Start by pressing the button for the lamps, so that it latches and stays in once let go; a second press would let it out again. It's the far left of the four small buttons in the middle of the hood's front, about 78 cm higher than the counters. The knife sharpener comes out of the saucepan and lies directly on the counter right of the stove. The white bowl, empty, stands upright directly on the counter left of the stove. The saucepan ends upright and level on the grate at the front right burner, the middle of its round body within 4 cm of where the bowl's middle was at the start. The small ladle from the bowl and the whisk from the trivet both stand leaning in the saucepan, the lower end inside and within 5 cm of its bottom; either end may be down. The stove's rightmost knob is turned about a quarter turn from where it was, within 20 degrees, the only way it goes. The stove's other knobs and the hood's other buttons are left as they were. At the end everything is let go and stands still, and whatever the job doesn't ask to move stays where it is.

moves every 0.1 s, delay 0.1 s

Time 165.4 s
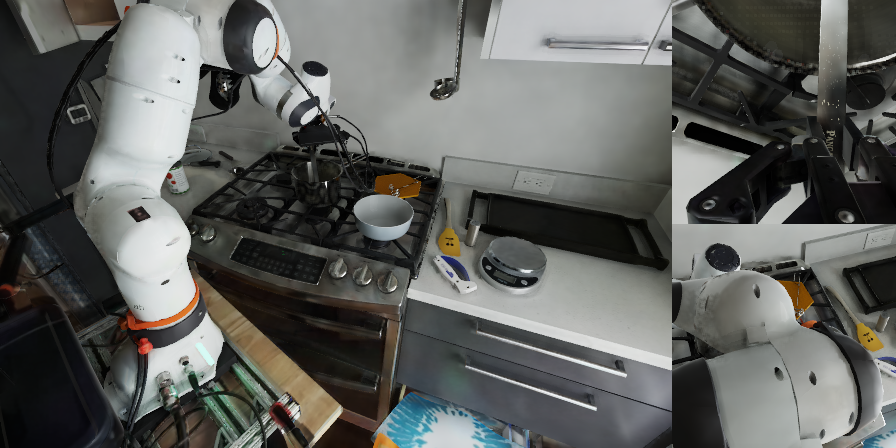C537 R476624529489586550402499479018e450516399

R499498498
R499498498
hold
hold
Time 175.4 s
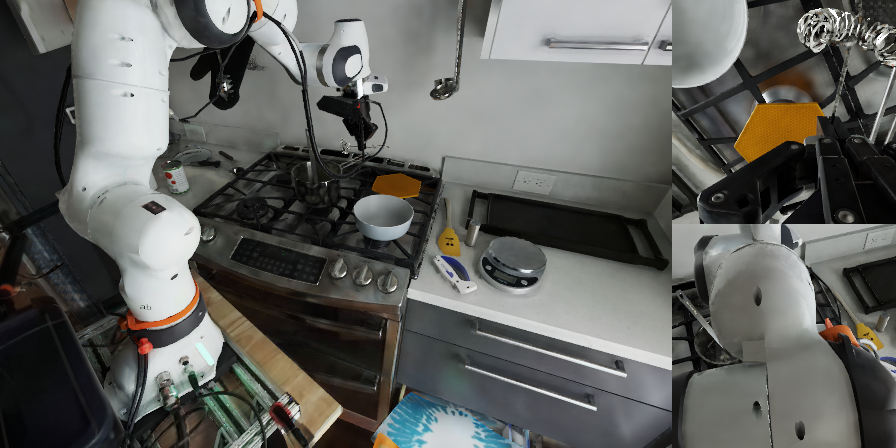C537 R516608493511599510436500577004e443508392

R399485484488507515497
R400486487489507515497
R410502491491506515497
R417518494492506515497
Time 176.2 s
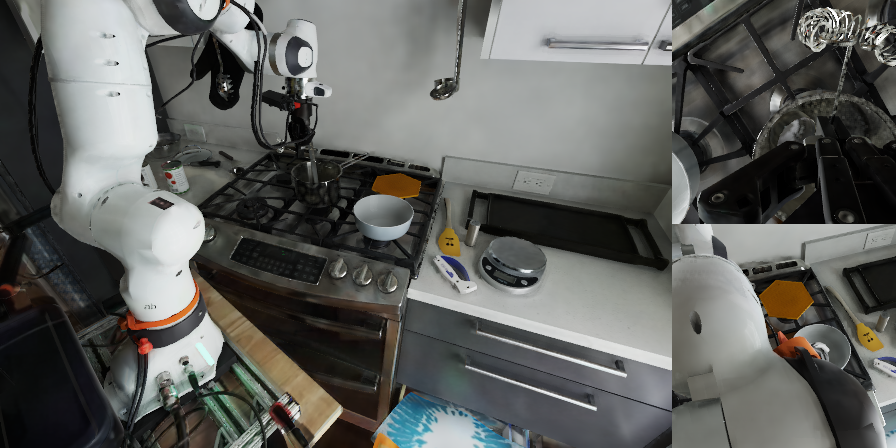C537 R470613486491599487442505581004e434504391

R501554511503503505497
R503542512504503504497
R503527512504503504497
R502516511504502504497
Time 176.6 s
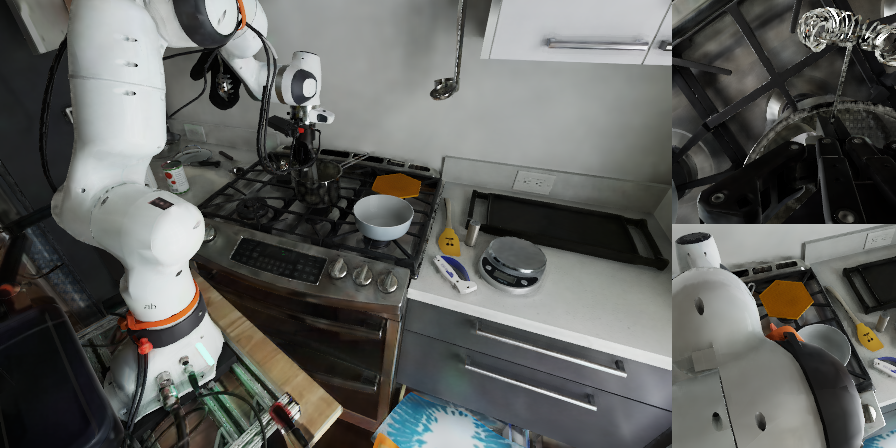C537 R471630487490599486443506582004e437509397

R501510511504502504497
R501507512504502504497
R500505512504502504497
R500504512504501504497
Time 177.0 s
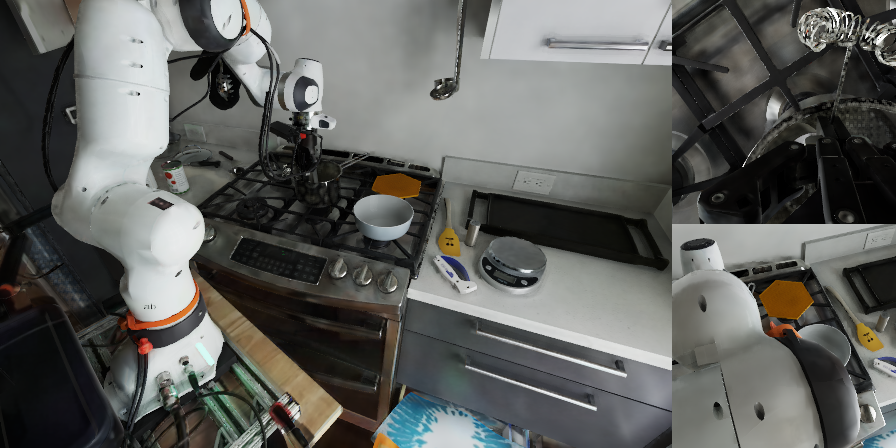C537 R472633487490599486443506582004e438510398

R499503512504501504497
R499503512504501504497
R499503512504501504497
R499503512504501504497
R500503510503501504497
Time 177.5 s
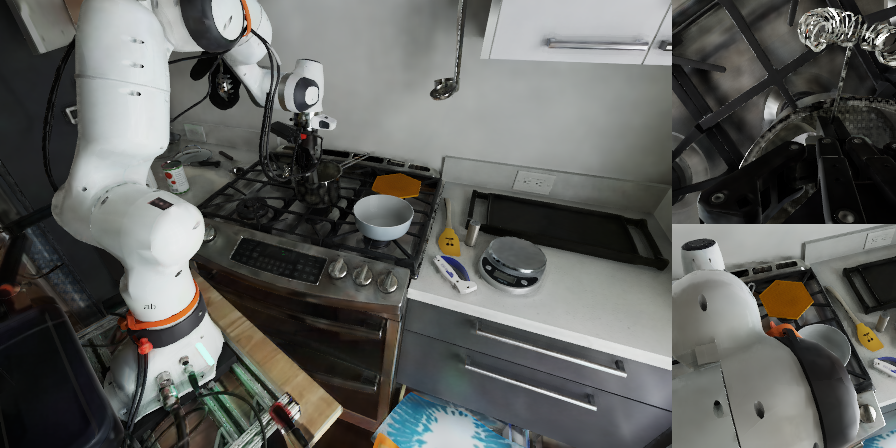C537 R472634488489599487444504583004e438511399

R501502507502501502497
R500501504
hold
R498499500
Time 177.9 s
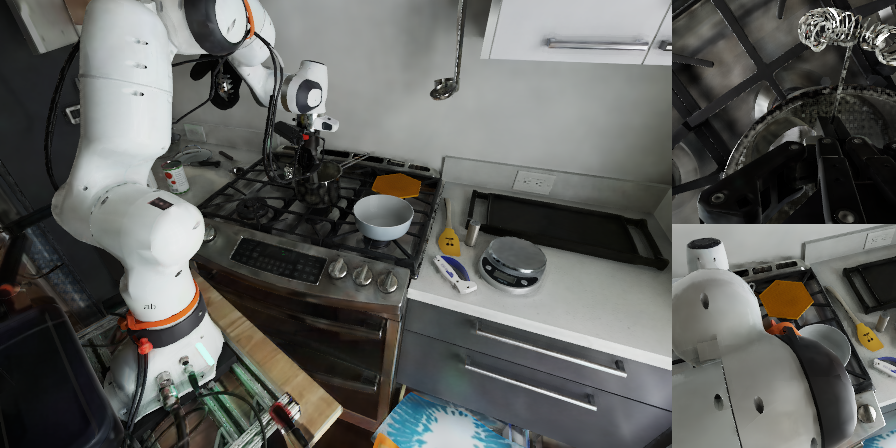C537 R473635490486599490444501583004e439512400

R498499499
R498499499
R498499499
R499499499
hold
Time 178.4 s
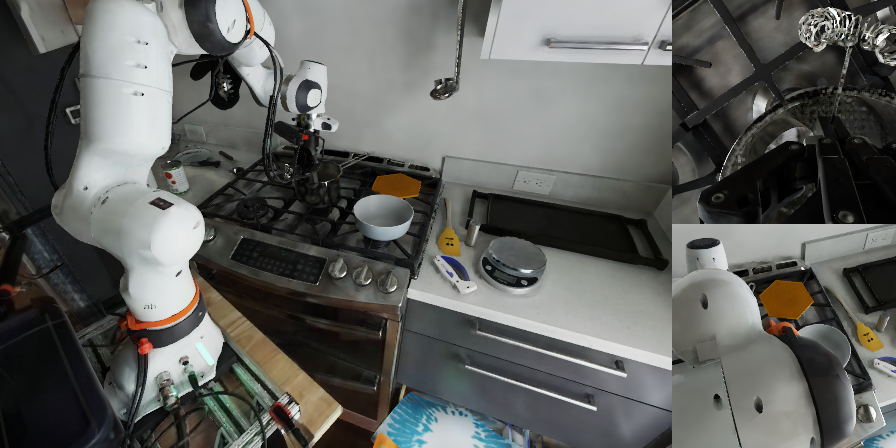C537 R472635490486599490444501583004e439512400

R500499498
R500499498
R500499498
R500499499
R499499499
R499498499500500500515
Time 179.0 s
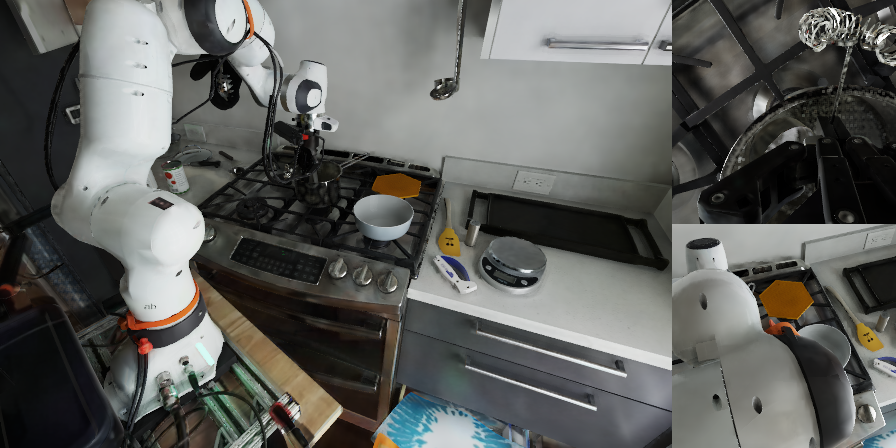C537 R472635490486599490444501583004e439512400

R499498499500500500515
R500498499500500500515
R500498499
R504488499
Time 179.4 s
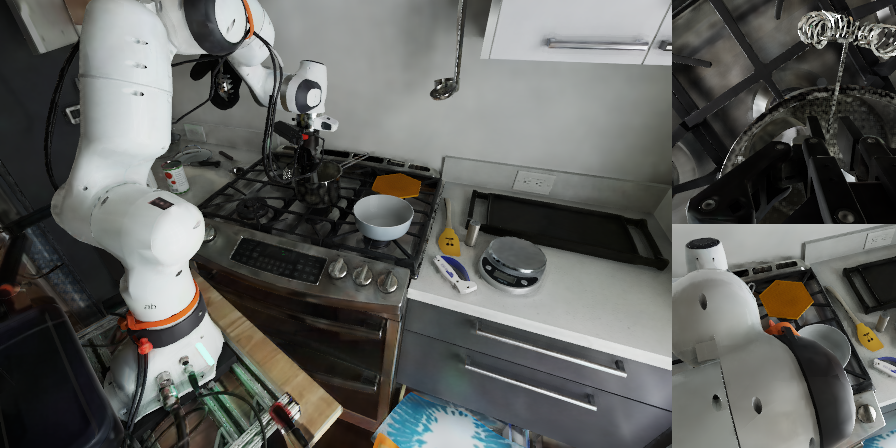C537 R472634491486599490444501583018e438512400

R509478500499500500500
R520462495499494498500
R530450490499488497500
R546456472501478494500
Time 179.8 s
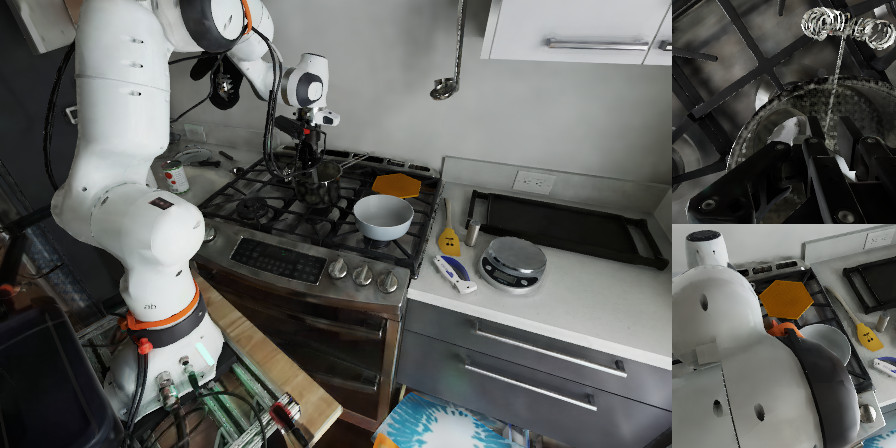C537 R474629491487599491443500582018e438510398

R560467455501470491500
R568485440501466489509
R569500432500465489509
R564508433501466489513
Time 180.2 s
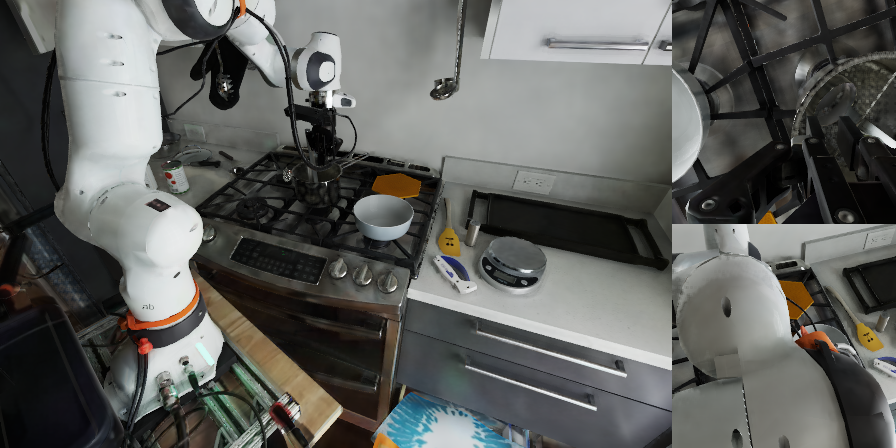C537 R491618481496600492423502564023e438505390

R559511436501467489505
R549509445500471490507
R541506453500474490500
R529503464499480492500
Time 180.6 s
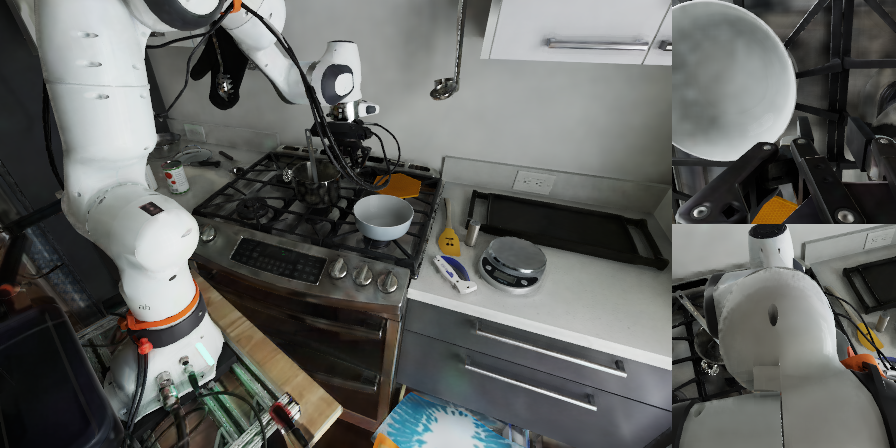C537 R509620464506600496408507538033e439502383

R521501473499484493500
R512500482498489495500
R506500489498493496500
R504500492498495497500
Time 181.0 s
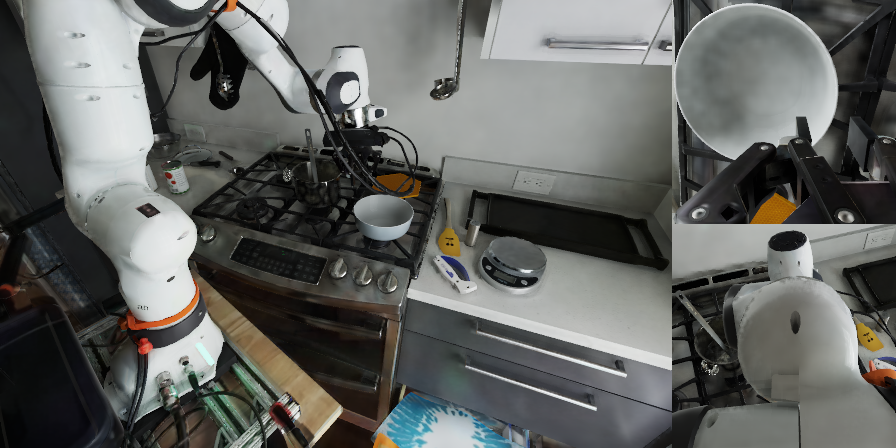C537 R515621458511599498404511526034e439501379

R503500493498496497500
R503500493498496497500
R503500493498497497500
R503499494499497498500
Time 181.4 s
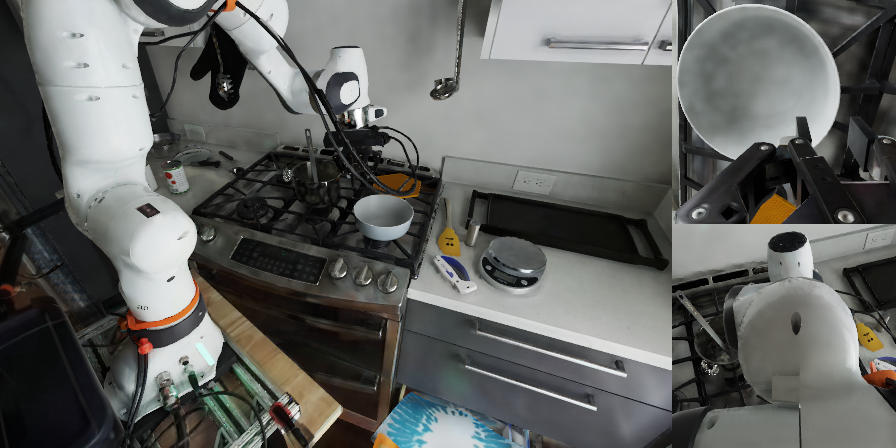C537 R516621457512599497404512524034e439500379

R501499496
hold
hold
hold
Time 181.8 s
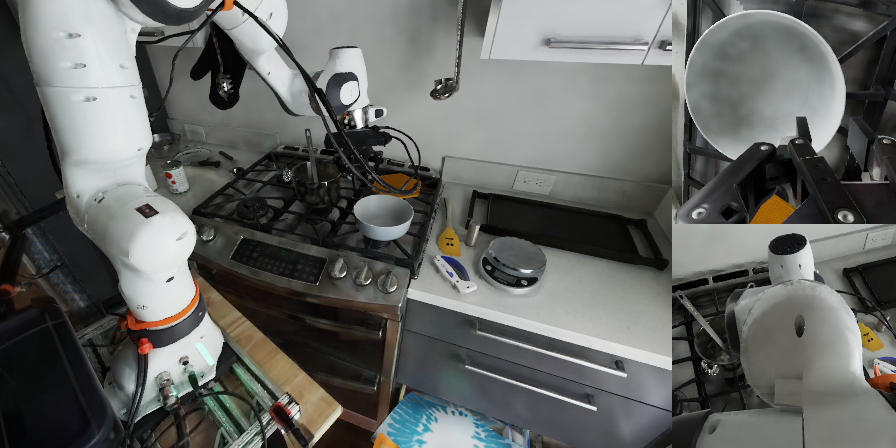C537 R516621455513599497403514522034e438500378

hold
hold
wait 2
R498511501
R496522502
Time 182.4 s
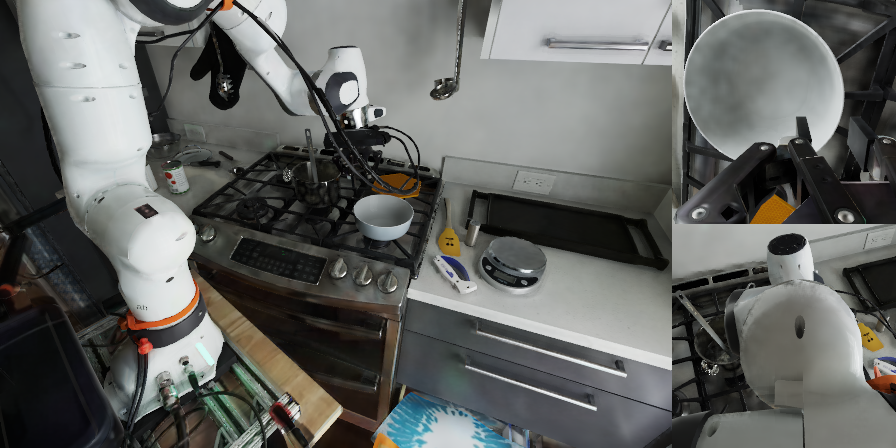C537 R516621456513599497403514522034e438500378

R492539503
R490553505
R492557505
R495554506
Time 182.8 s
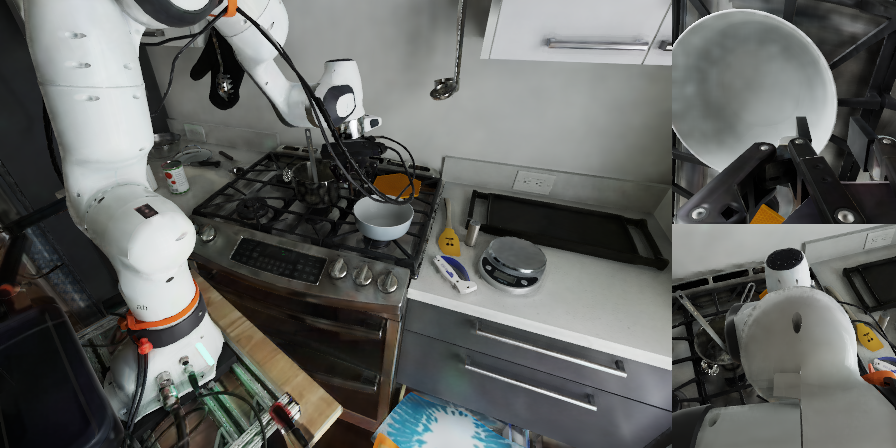C537 R513629455513599498403513520034e440501380

R499544506499503500500
R501534506499503499500
R502525505499503499500
R502519505499503499500
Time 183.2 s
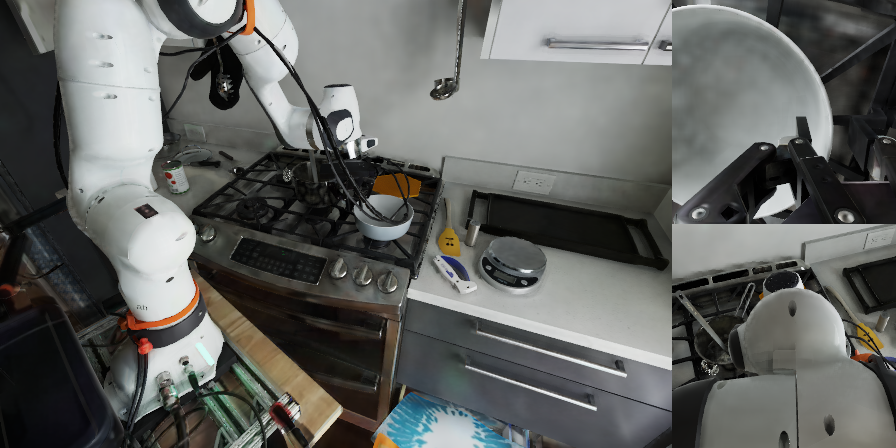C537 R512642456513599498403513520034e444505386

R502512505
R502508505
R503506505
R503506505
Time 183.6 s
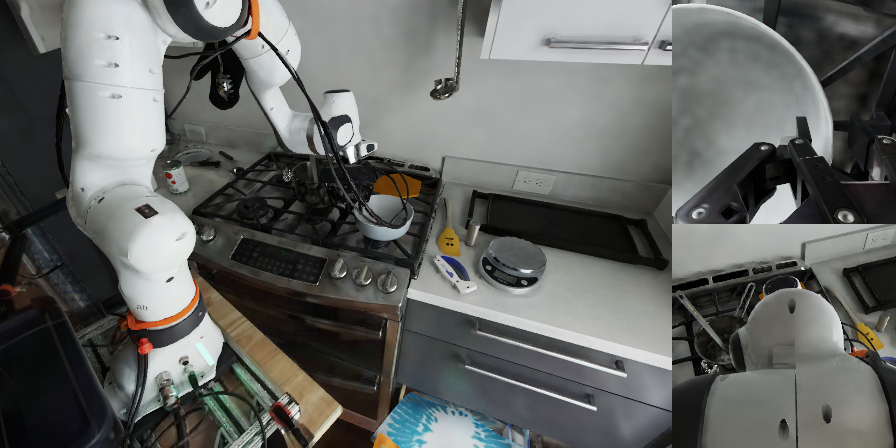C537 R512644455513599497403513520034e445506387

R502506505
R503505505
R504504505500501500465
R505503504500501500465
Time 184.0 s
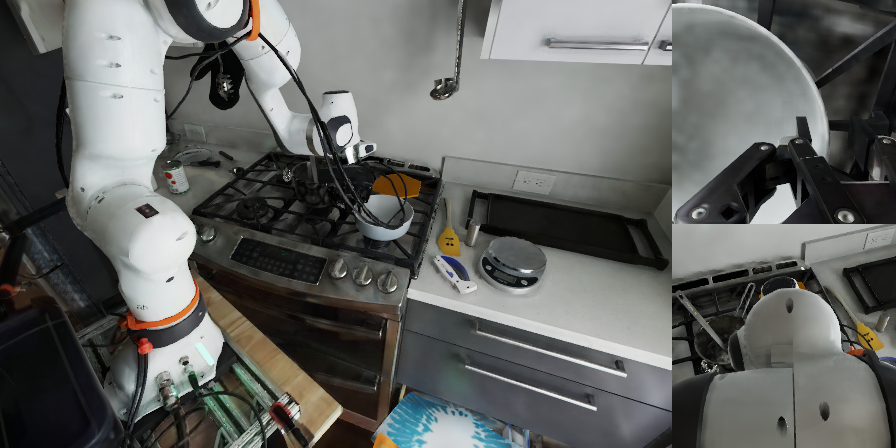C537 R511645456513599497403514522034e445506388

R505501502500501500467
R503500501500500500483
R500499500500500500495
R499499499500500500495
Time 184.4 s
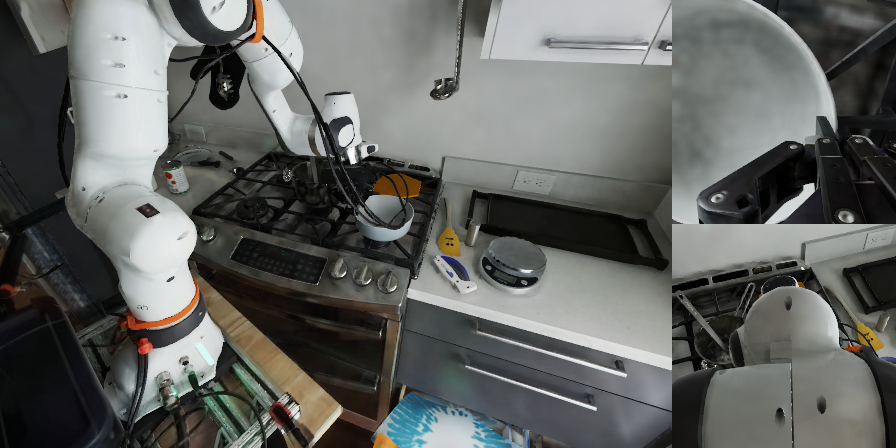C537 R513646457514599497404514522005e446507389

R498499499500500500495
R498499499
R498499499
R498499499
R498499499
R498499499
R499499499
R499499499
R499499499
R499499499
R499499499
R498486499
R497474500500500501495
R482453497
R467436494500502501495
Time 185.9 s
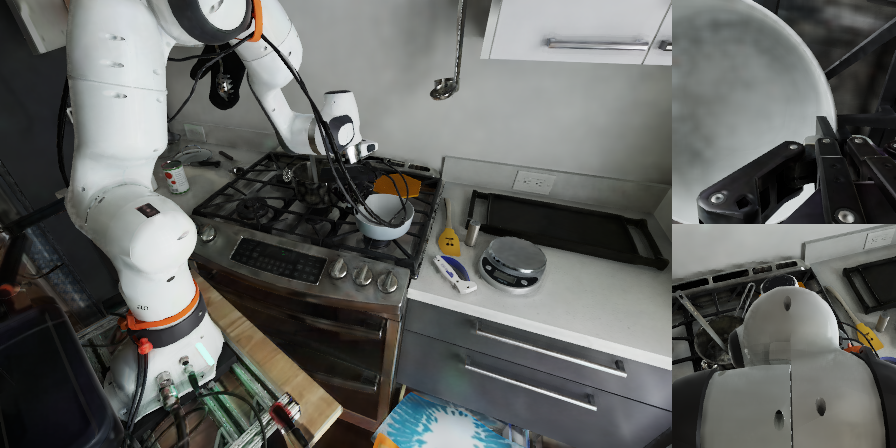C537 R512644457514599497404514522005e444506387

R448424493
R434420489501503501495
R426424488
R424430488
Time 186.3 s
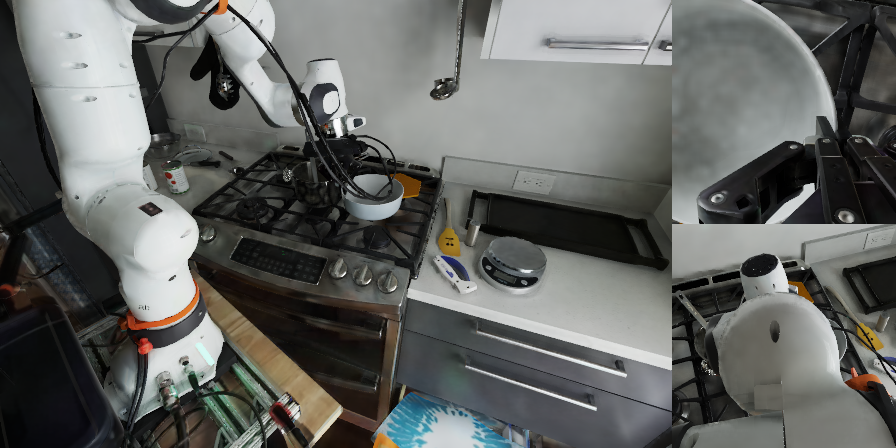C537 R501625458514599495404515524005e434499377

R420441495501502501496
R417451502
R412464511
R410473518501502502496
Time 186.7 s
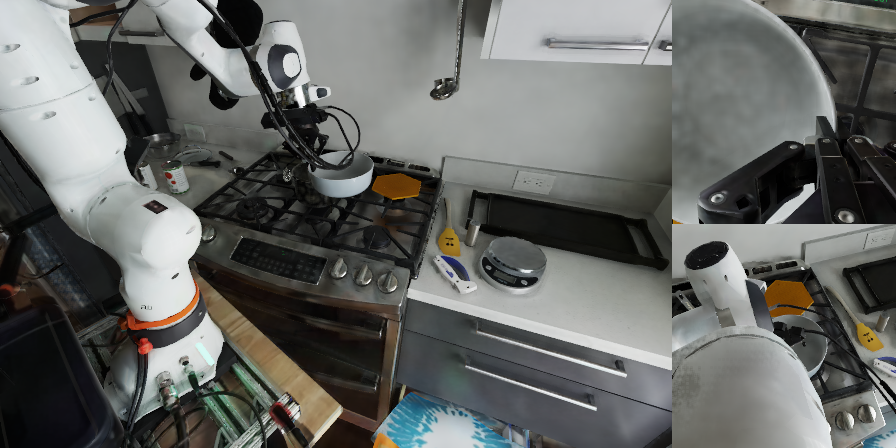C537 R478607458516599495405516525005e421494363

R409484523501502502495
R409490527501502502496
R410495530501502503496
R412495534500502503496
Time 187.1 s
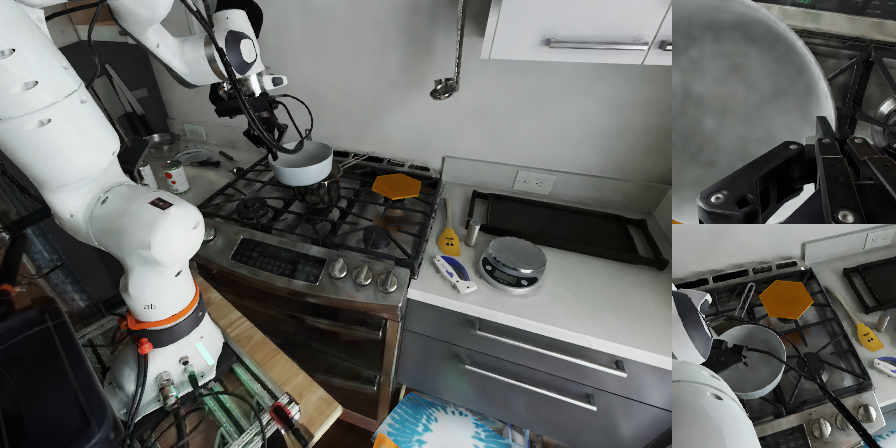C537 R451603465517599496405517527005e415493359

R413495537499502504496
R412497541499502504495
R411500544498502505496
R410502546498502505496
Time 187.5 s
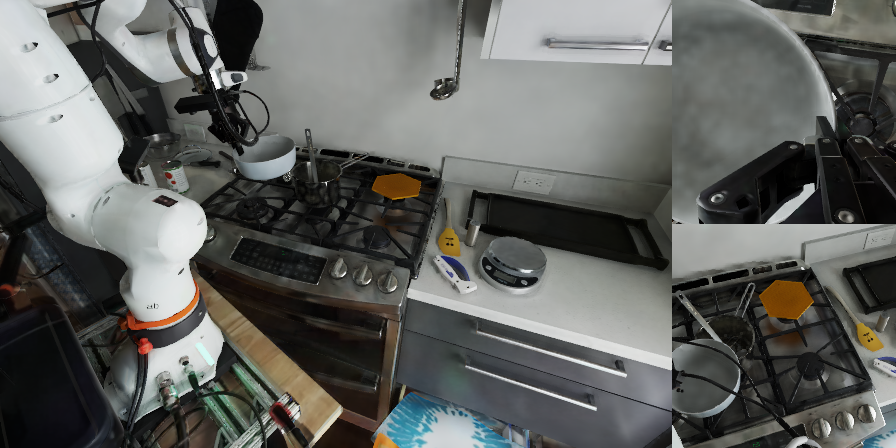C537 R425601474518598498406518529005e413494362

R415502545497501505496
R420501544497501504496
R435501539497501502495
R447500535
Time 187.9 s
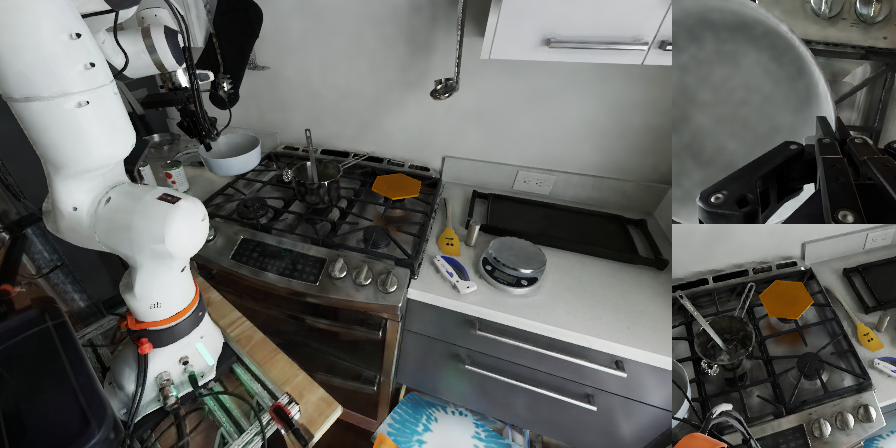C537 R399602484514599498406514530005e414496374

R461500529
R469499525
R481498518
R490497513
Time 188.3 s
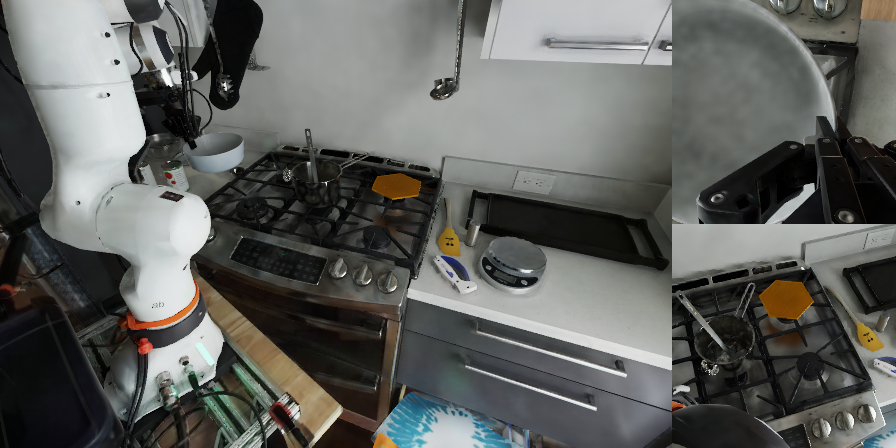C537 R387603490514599496406514531005e414499383

R496496509
R498496507
R499496507
R499496507
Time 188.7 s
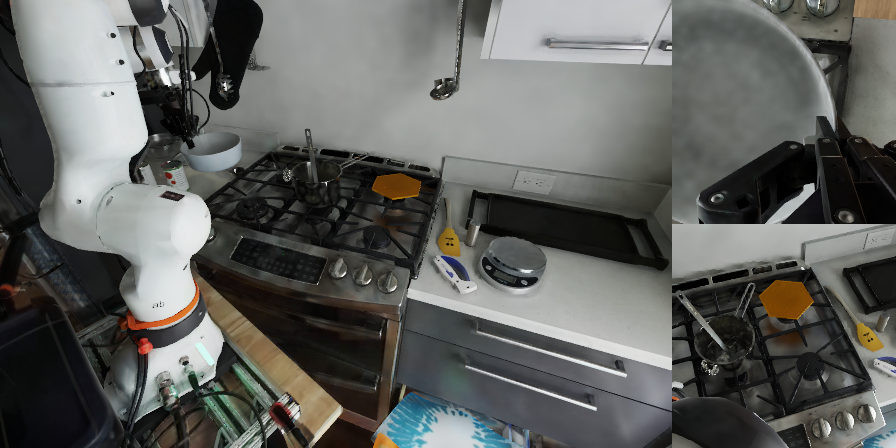C537 R386603492513599496406514531005e414500385

R498497506
R498499505
R499501503
hold
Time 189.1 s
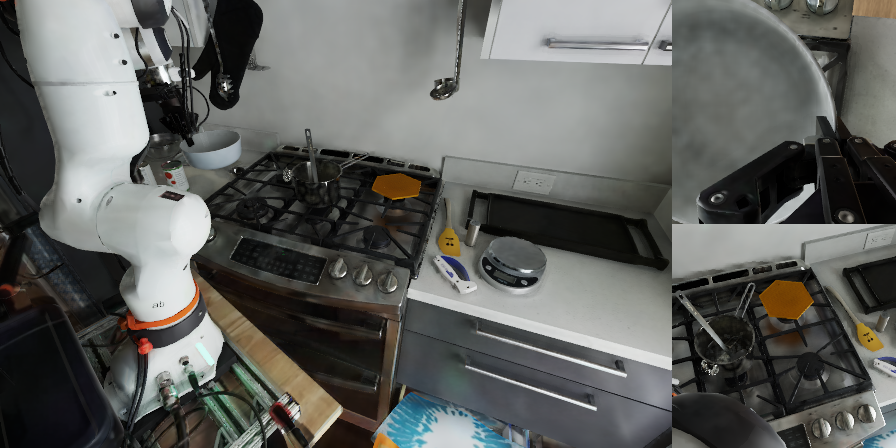C537 R385602493514599495406515530005e414501387

hold
hold
R501499499
R500498499
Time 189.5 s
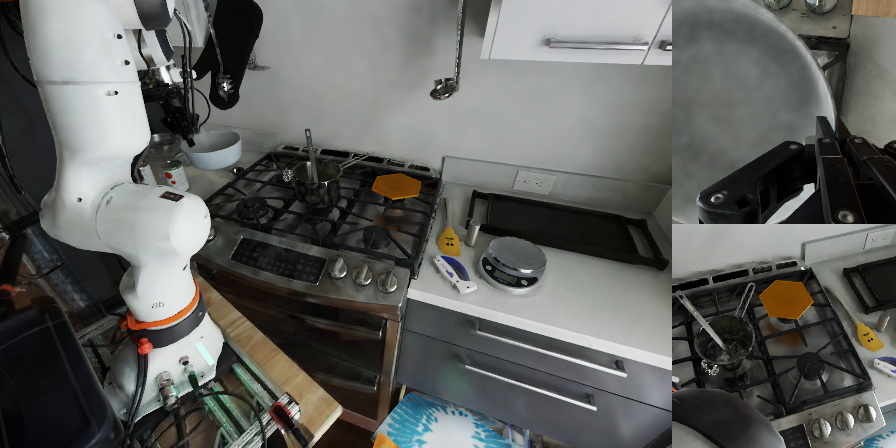C537 R385602494513599495406514531005e415501388

R500498499
R500499499
R501499499
R501499499
R501499498
R489503503
R477508508
R453518514
R434528520
R418538524
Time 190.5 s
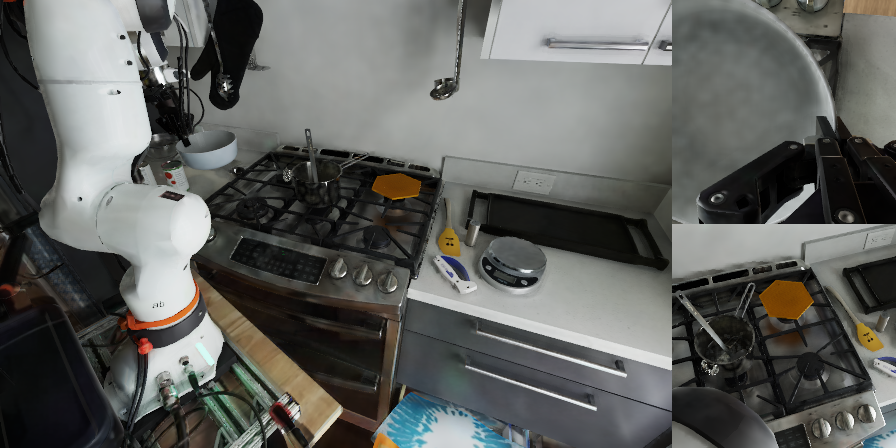C537 R379603495515599497406515531005e413503391

R412545527
R414551529
R417555530
R427564528
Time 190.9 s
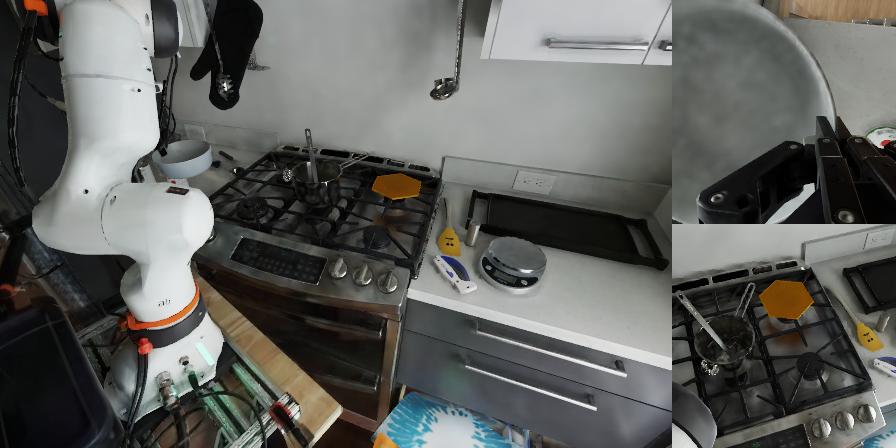C537 R355614500515599497406515530005e408513405

R435572526
R451577522
R463578518
R474569515
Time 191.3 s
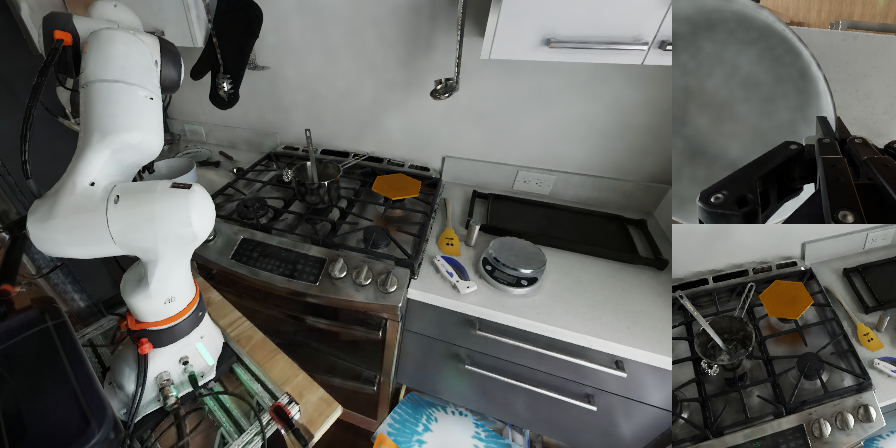C537 R337633506514599495406515531005e399530418

R480559513
R486544510
R489534507
R491524505
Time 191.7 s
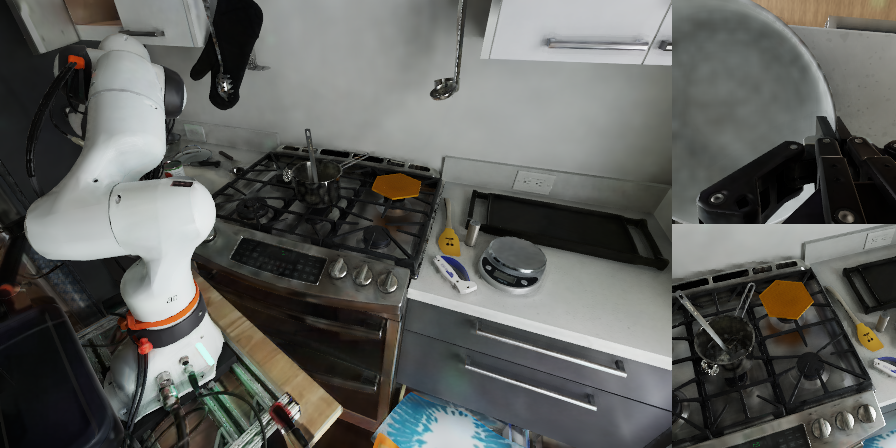C537 R334650508514599494406515531005e394542424

R492518503
R492515502
R492515502
R492513502
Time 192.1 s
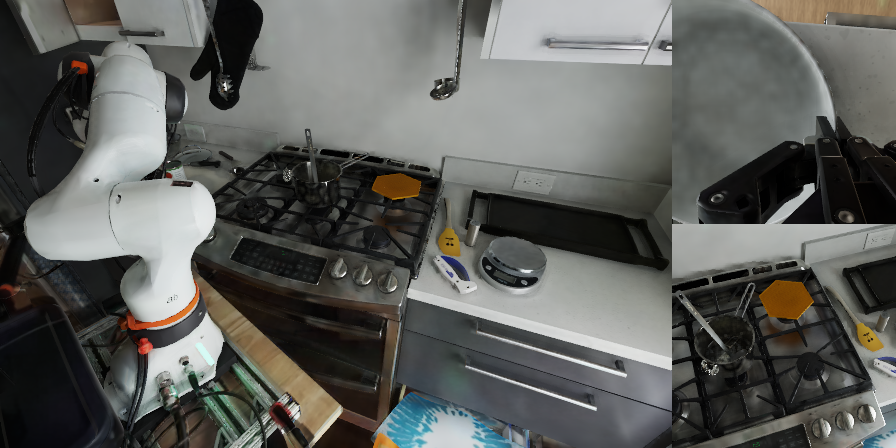C537 R334654509514599494406515531005e394544425

R492512502
R492510502
R492509501
R493508501
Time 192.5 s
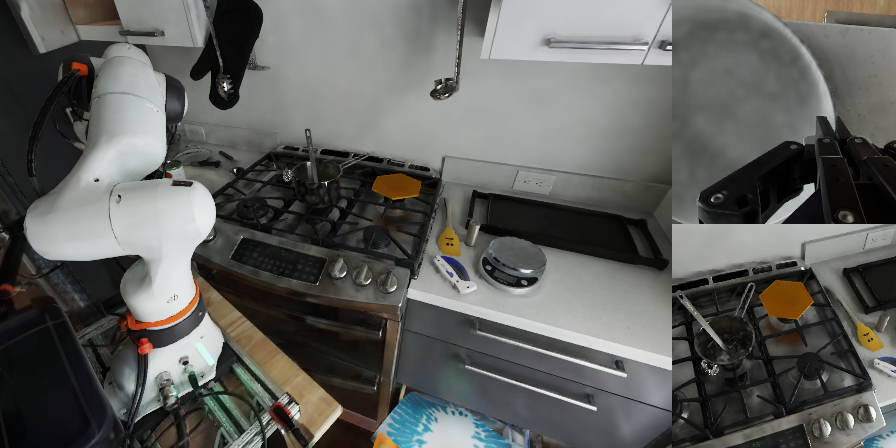C537 R333656509514599494406515531005e393545425

R495505500
R498502500
hold
hold
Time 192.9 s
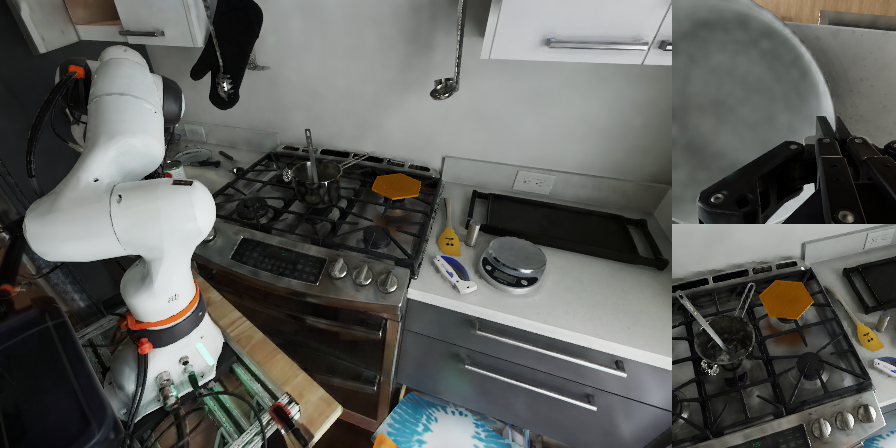C537 R331657510514599496406515530005e392546425

hold
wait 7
R500502499500500501526
R500501499500500501526
R500501499500500500526
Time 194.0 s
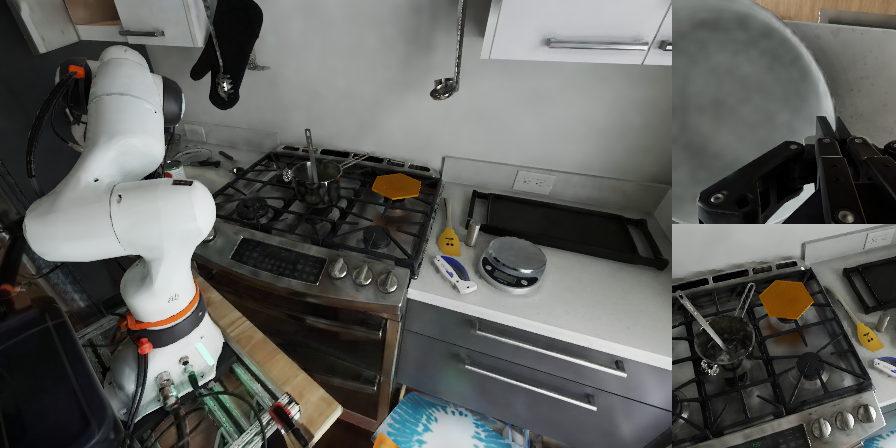C537 R331657510514599496406515531010e392546425

R500500498500500500513
R496485497499499500500
R493470497
R501448494
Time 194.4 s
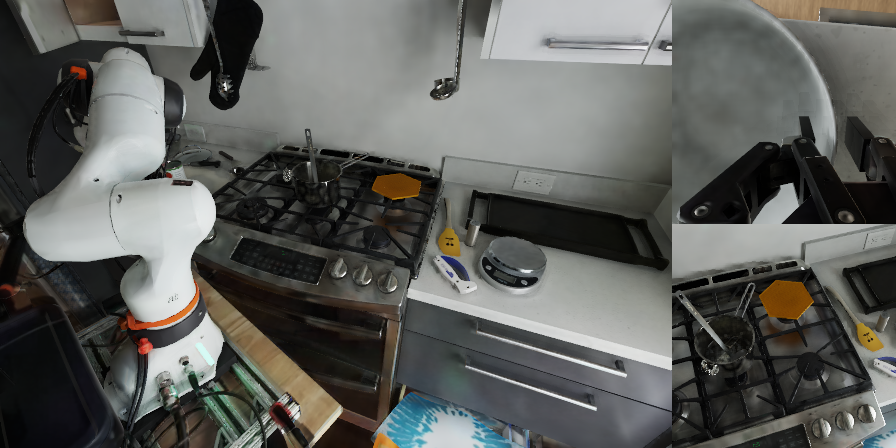C537 R331658510513599496406514531030e392546425

R511430490
R529415488
R544408485
R564418481497500501500
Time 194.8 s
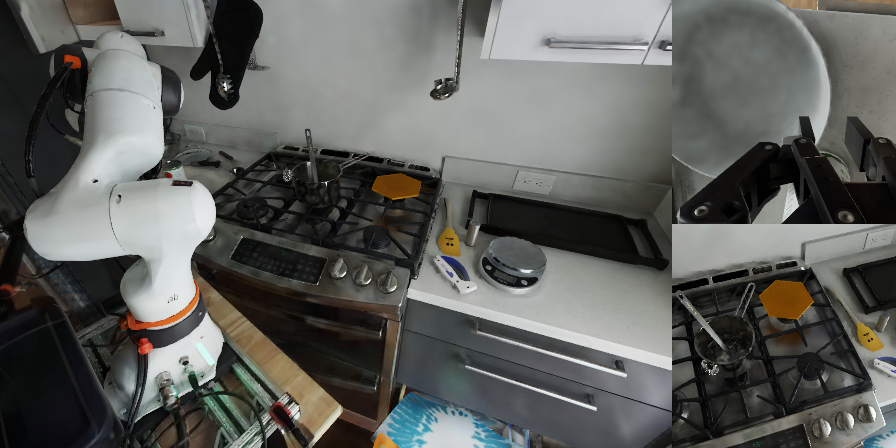C537 R334641513514599498406513532030e395539422

R577430478498501502500
R589449473498501503500
R594463470499502504500
R596475469499502505500
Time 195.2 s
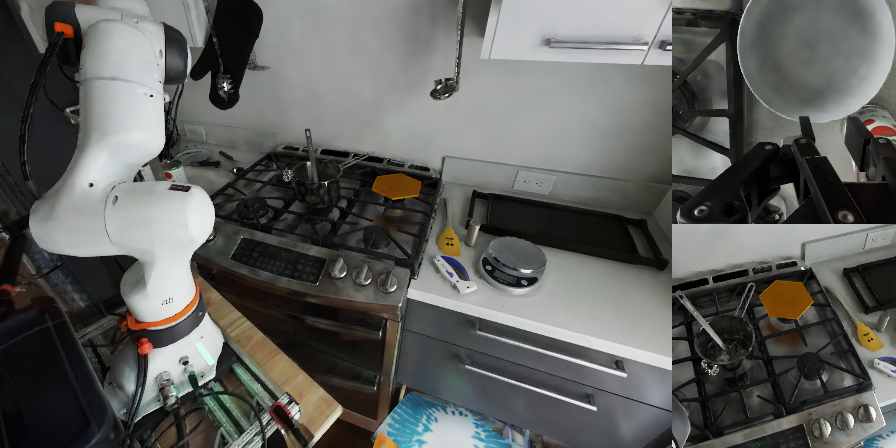C537 R356621513512599499407512534030e406522414

R596481469500502506500
R595484469500503506500
R593484470501503506500
R592483472502503506500
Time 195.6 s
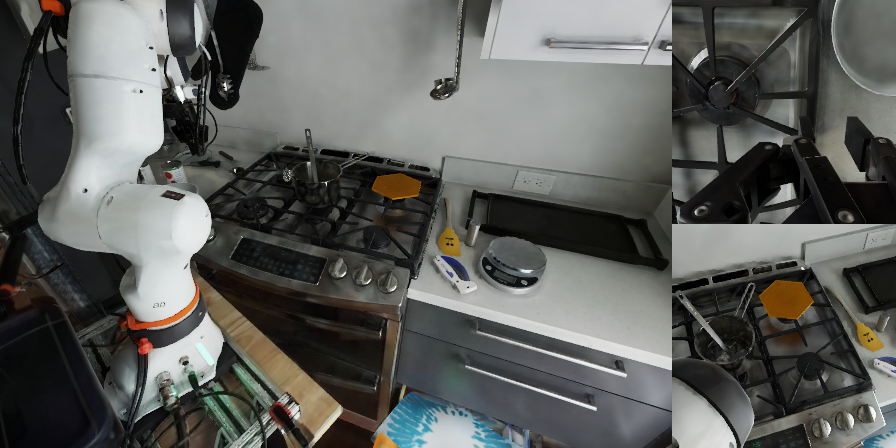C537 R386616509507600499408507538030e418510402

R591482474502503506500
R591482475502503506500
R590481476502503506500
R589482478503504507500
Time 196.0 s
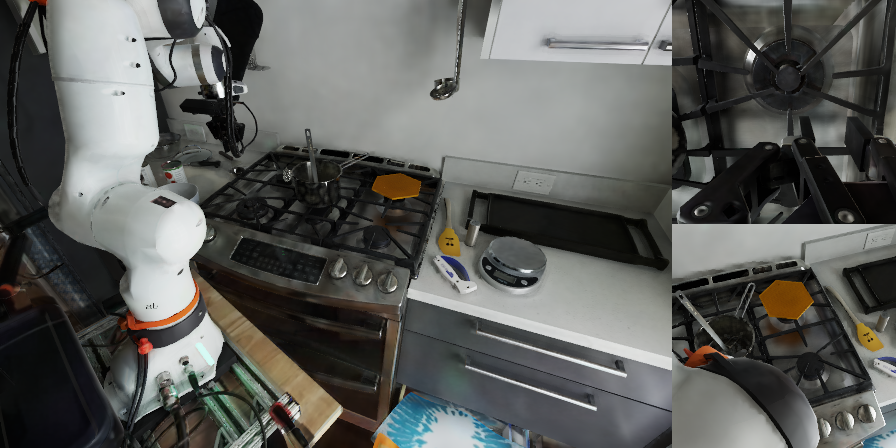C537 R412613505503600500409502541030e424504393

R588483480503504507500
R587486481503504507500
R586488481503503508500
R584493482504503508500
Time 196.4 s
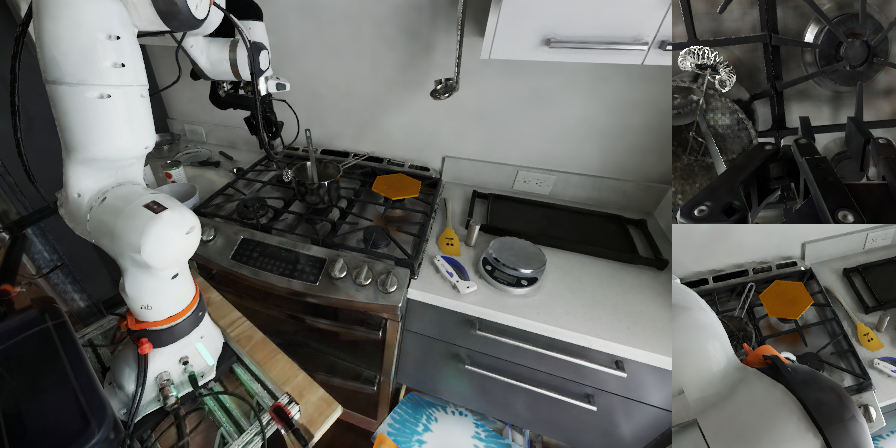C537 R443610501498600503411497546030e429502388

R584496483504504508500
R580501485504504508500
R576505489504504509500
R565508495504503509505
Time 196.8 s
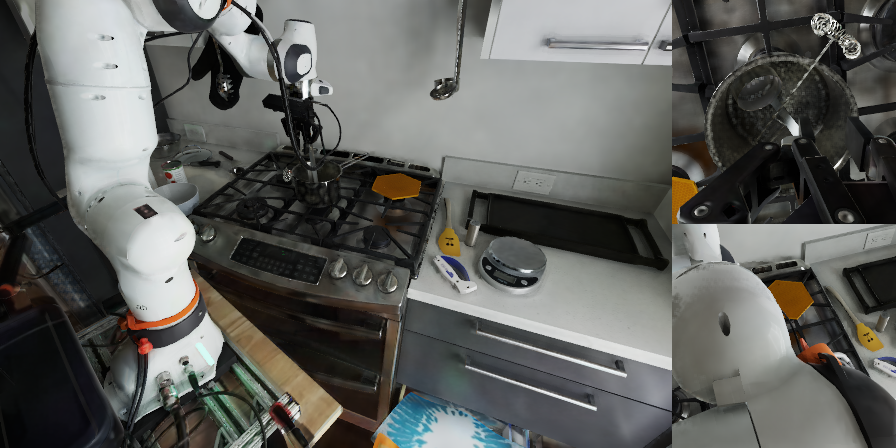C537 R475610493493600506415491551030e436502385

R555509500504502509505
R539507504503501508505
R526503505503500507500
R511498507502499506500
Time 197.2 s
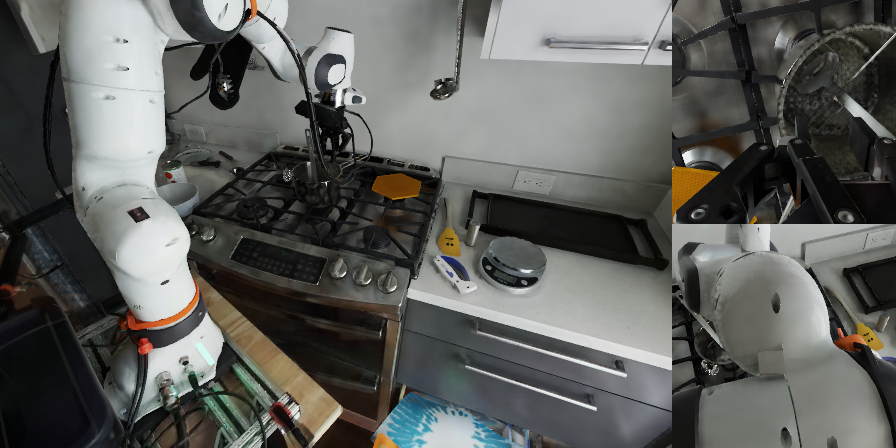C537 R493614489488599509417486554035e443505387

R500494506502499505500
R495492506501499504500
R493491505501498504500
R493492504501498504500
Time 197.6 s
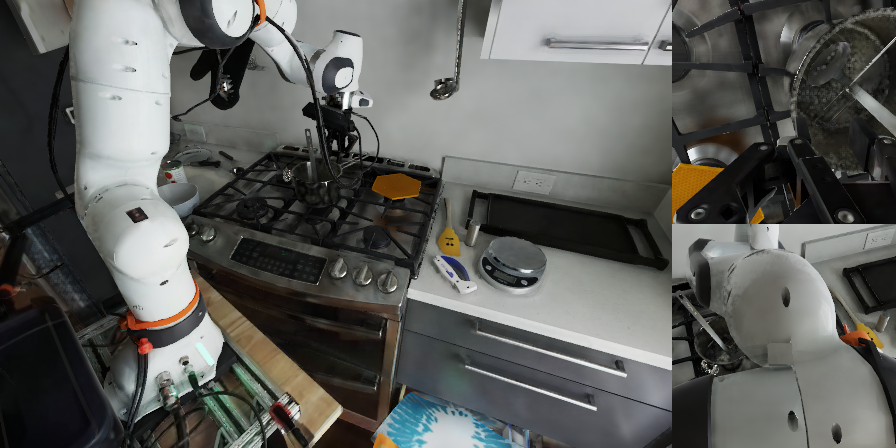C537 R497616490488599509418484555035e446507388

R493492504501498504500
R495493504501499503500
R497496503
R498498501
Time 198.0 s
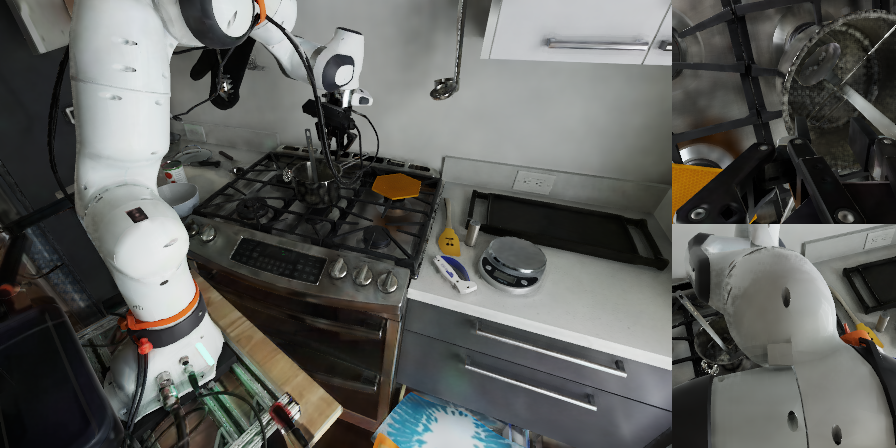C537 R495614491485598510418482554035e446507388

hold
hold
R501501499
R501501499
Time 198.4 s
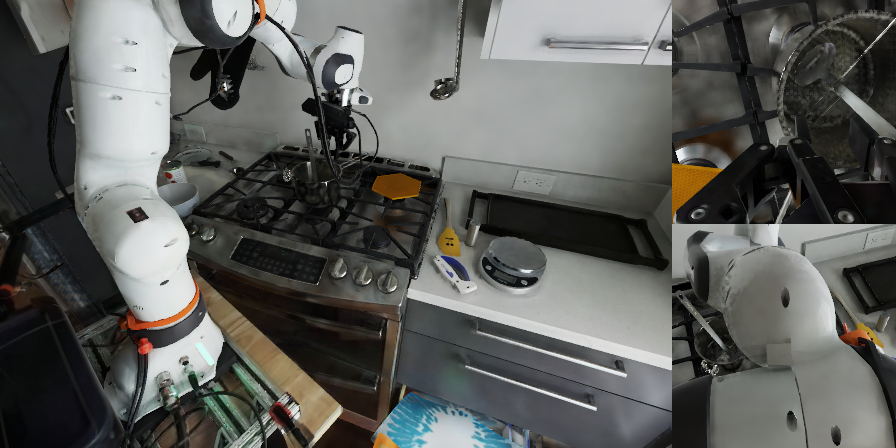C537 R495613491484598510418481553035e446507388

hold
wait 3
R502511498
R504522497
R508539495
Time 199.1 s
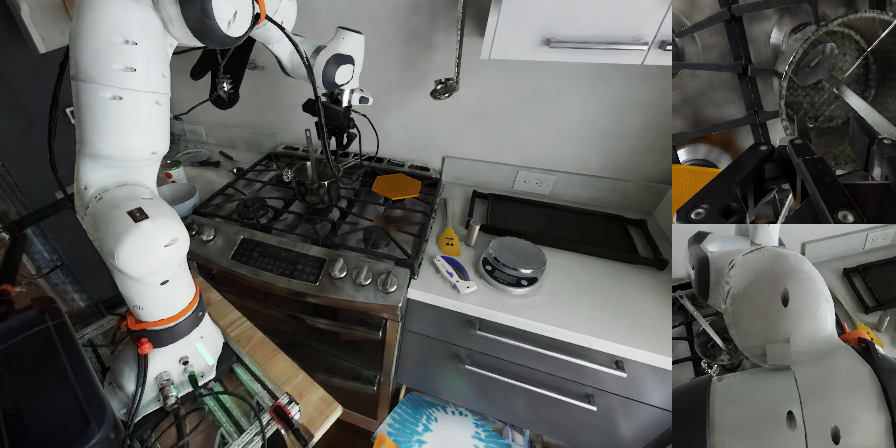C537 R495614491484598510418481554035e446507389

R511552495
R509554495
R507550496
R504538498
